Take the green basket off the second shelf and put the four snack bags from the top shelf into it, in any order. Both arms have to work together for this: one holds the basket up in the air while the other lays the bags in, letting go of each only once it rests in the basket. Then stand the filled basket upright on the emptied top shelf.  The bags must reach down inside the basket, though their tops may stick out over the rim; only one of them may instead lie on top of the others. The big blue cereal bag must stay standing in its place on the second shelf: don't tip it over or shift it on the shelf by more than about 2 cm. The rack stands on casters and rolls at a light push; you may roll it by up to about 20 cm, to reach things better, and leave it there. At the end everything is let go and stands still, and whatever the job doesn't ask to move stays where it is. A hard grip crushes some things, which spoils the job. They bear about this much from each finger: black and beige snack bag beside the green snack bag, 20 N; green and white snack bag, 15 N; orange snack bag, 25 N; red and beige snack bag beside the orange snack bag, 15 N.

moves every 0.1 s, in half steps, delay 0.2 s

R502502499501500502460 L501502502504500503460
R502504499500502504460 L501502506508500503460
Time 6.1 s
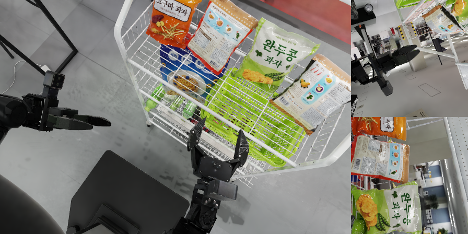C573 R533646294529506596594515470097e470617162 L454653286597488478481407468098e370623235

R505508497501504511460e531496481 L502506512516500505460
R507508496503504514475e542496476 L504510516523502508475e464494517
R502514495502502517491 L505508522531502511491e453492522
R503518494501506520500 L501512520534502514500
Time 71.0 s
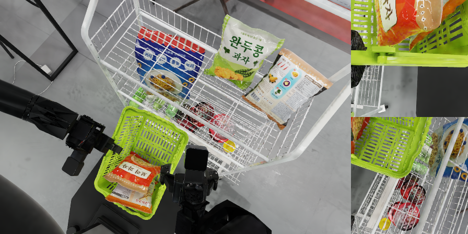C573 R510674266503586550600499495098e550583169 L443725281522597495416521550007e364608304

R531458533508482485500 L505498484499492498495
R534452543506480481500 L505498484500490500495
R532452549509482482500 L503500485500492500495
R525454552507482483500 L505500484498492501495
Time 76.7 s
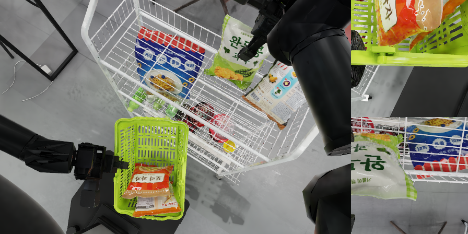C573 R550646349489595530547478586093e548565246 L450723266523597503404522515007e365618289

R471518463482500509492
R469512458481500510492
R467508459481500510492
R467504459482500509492
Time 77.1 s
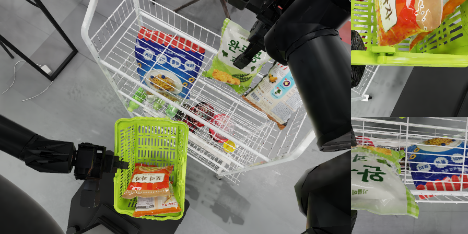C573 R545650340482597516548495587083e547566248 L450723266523597503404522515007e365618289

R467504459483500511492
R468506456483498511492
R472506456482500509492
R470506457482500509492
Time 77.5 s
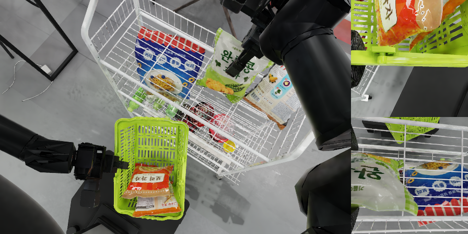C573 R539651332475597505548508587075e547565248 L450723266523597503404522515007e365618289

R471506461482500509492e497512499
R476504467486500507492e496514500
R476506476490500507492
R484504486494500505492
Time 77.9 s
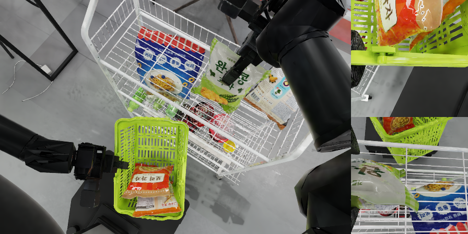C573 R534651324470595493547521585066e547566247 L450723266523597503404522515007e365618289

R492504493496500502492
R494502497498500501492
R495502498498500501492
R495502498500500500492
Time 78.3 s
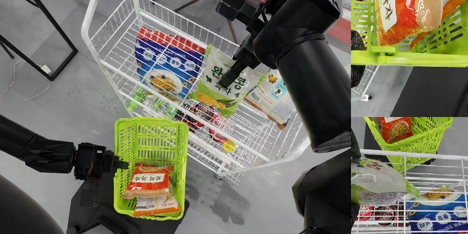C573 R533652322468594491547524585056e547567247 L450723266523597503404522515007e365618289

R496502500500500500492
R496500500501498502492
R497498499498500501492
R497492499500500500492
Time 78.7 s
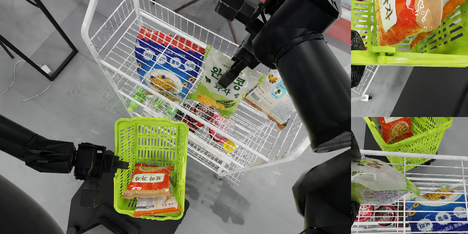C573 R532652322468594491546524585051e547567247 L450723266523597503404522515007e365618289

R497486499502500499492
R499472498507500496495
R498460496511500494506
R495454496513498495500
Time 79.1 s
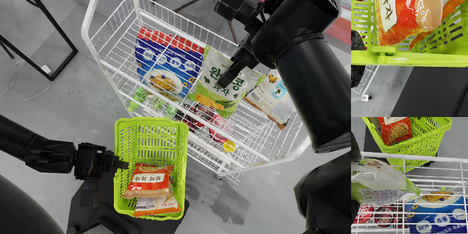C573 R532650321469595492547523585049e548566245 L450723266523597503404522515007e365618289

R494456497513498495500
R496466497511500494500
R495474498507500496500
R497486499
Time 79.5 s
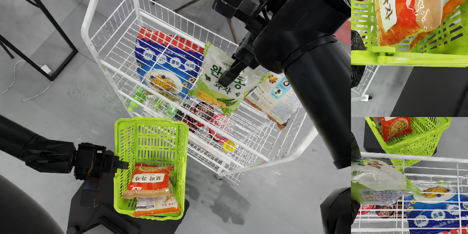C573 R531643320472596499548515587049e552563240 L450723266523597503404522515007e365618289

R501492502
R501496502
R501496502
R501496502
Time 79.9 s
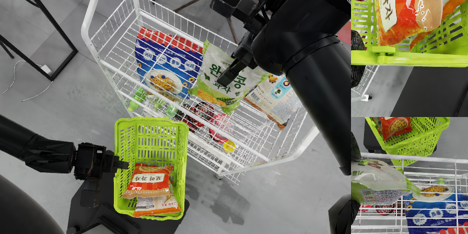C573 R531641320473596500548513587049e553562239 L450723266523597503404522515007e365618289

R501496502
hold
hold
hold
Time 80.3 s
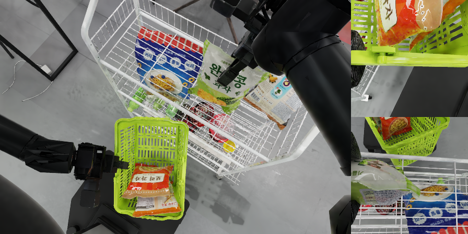C573 R531641320473596500548513587049e554562238 L450723266523597503404522515007e365618289

hold
R494500492504496498500
R484500483507494496500
R468500465513490495500
R453502450517486493500
R463504461510490497500
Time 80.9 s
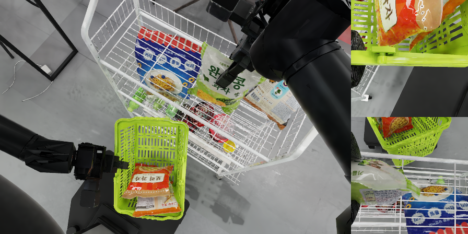C573 R528640318476597506545506589049e556561234 L450723266523597503404522515007e365618289

R462502461512488496500
R458502454519486492500
R447504442517484493500
R445504443517484493500
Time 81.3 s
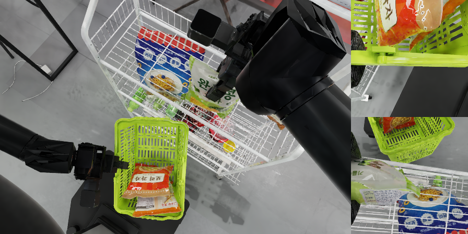C573 R521640309479597515538494592049e560562224 L450723266523597503404522515007e365618289

R448502444519484492500
R447502442519484492500
R447506442516484492500
R445508439516484492500
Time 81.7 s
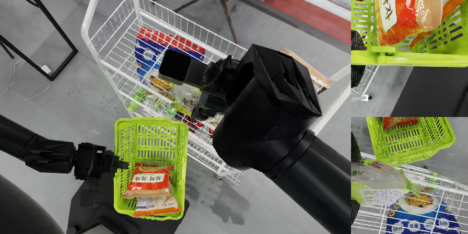C573 R511640299483595527528479594049e562564214 L450723266523597503404522515007e365618289

R446508440517484493500e502520461
R448516439515486494500e499524464
R446526440513486495500
R448530439511486494500
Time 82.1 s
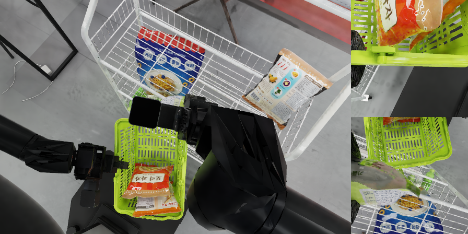C573 R502641289486591538517464592049e563566207 L450723266523597503404522515007e365618289

R452536439509488495500
R453544441508490498500
R452548439505490497500
R466534457502494499500
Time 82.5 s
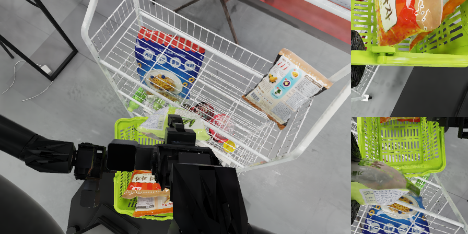C573 R493648279487587547507454588049e562570205 L450723266523597503404522515007e365618289

R464534458502494499500
R464538458507492496500
R450552440505490497500
R468538456502494499500e486538512
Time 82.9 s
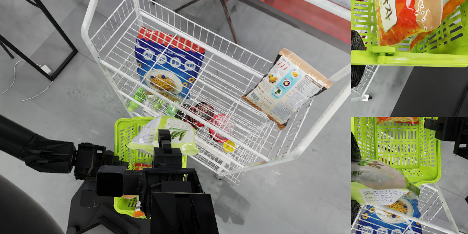C573 R488653273487585551503449586049e561575206 L450723266523597503404522515007e365618289

R466542457500492500500e485542506
R468550460505492497500
R464560449503492496500
R470566459503494496500
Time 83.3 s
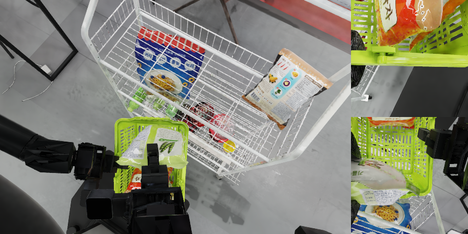C573 R481662265486582555498444583049e557584210 L450723266523597503404522515007e365618289

R476572472504496498500
R484562479e484538465
R492562489502498499500e487530457
R499572498
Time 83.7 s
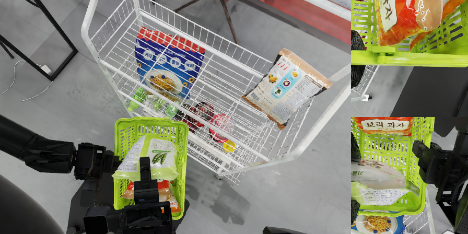C573 R477672261486581557495442581049e553591209 L450723266523597503404522515007e365618289

R504566500
R502562508502500499500
R498568510
R499560507
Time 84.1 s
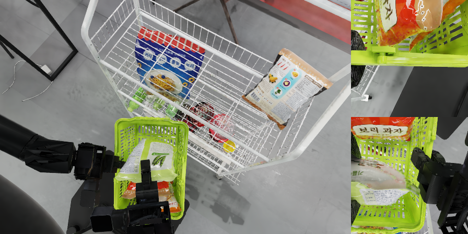C573 R477685262486580558495441580049e551596204 L450723266523597503404522515007e365618289

R497556511e481526490
R494556514e478528493
R497554511
R495532507
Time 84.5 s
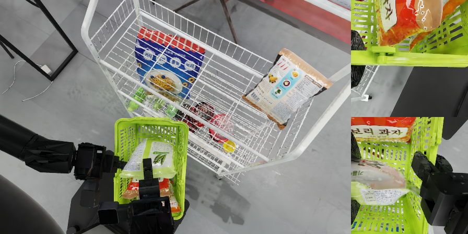C573 R477698265486580558494441581049e548601202 L450723266523597503404522515007e365618289

R494526505
R494526505
R494526505
R496522505
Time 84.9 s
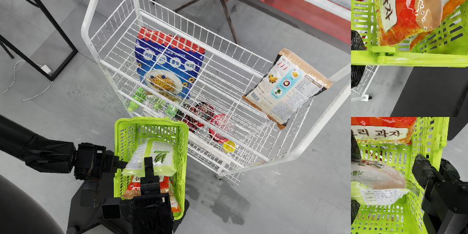C573 R477704266486580558494441580049e545604203 L450723266523597503404522515007e365618289

R493518504
R495514503
R495514503
R495514503
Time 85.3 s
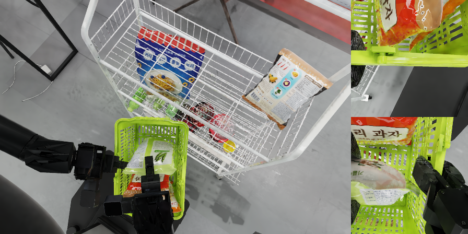C573 R476707267486580558494441580049e544605203 L450723266523597503404522515007e365618289

R495516503
R494510501
R495506498
R495502498
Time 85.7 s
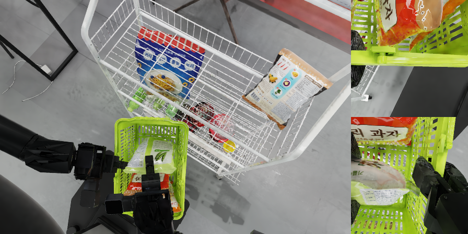C573 R476709268486580558494441580049e543606204 L450723266523597503404522515007e365618289

R493502499
R495500498
R495500498
R496500497
R496500497
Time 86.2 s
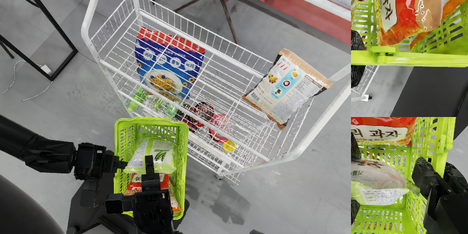C573 R476709268486580558494441580049e543606204 L450723266523597503404522515007e365618289

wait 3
R499506503
R498512505
R503512505
R505512506
R504514507
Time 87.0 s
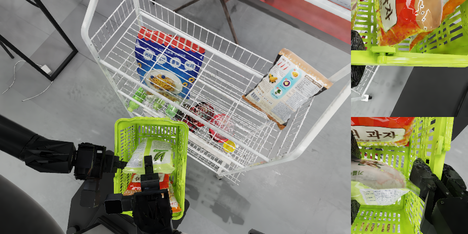C573 R475711268486580558494441580049e542607204 L450723266523597503404522515007e365618289

R503512505
R502512504
R503514505
R505512504
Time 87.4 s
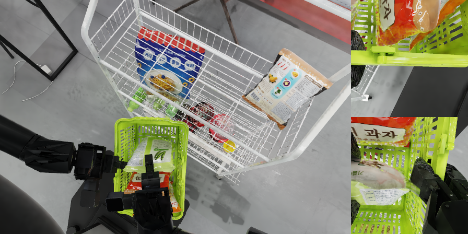C573 R475713269486580558494441580049e541608205 L450723266523597503404522515007e365618289

R505514504
R500500500
R500500500 L504498498
L504498498
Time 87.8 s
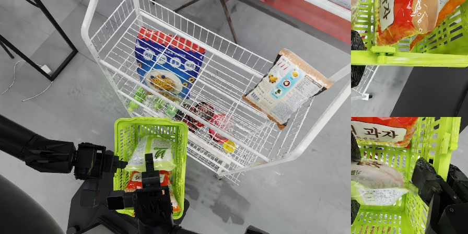C573 R475714270486580558494441580049e541608205 L450723266522597503404522515007e365618289

hold
hold
hold
R503502501500500500522
R503502501500500500522
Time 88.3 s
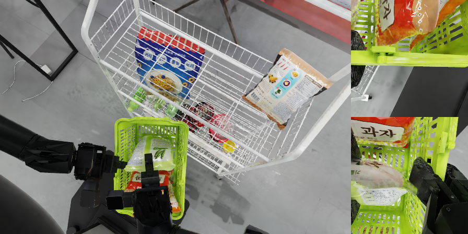C573 R475714270486580558494441580049e540608205 L450723266523597503404522515007e365618289

R503500501500500500517
R501498502500500500507
R500498500
R500500500
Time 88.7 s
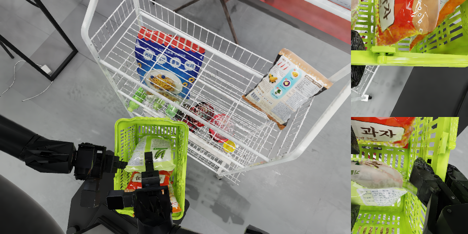C573 R475714270486580558494441580069e541608205 L450723265523597503404522515007e365618289

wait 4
R502498499
R501496497
R503486492
R501476486
R501454472
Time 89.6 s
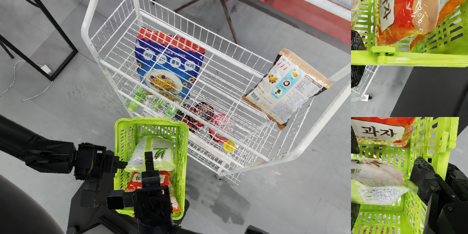C573 R475713270486580558494441580069e542607205 L450723265523597503404522515007e365618289

R501438463
R509424461499500503528
R518414466499502503528
R538410487497506504523
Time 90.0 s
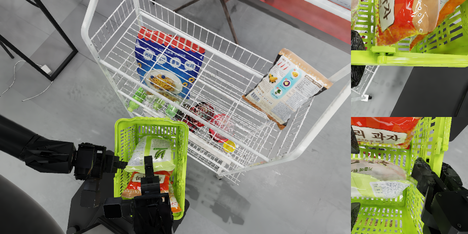C573 R478700263486580558495441580081e548600200 L450723265523597503404522515007e365618289

R550412501496510505510
R570414526497514504500
R575420535496514505500
R586418547496514505500
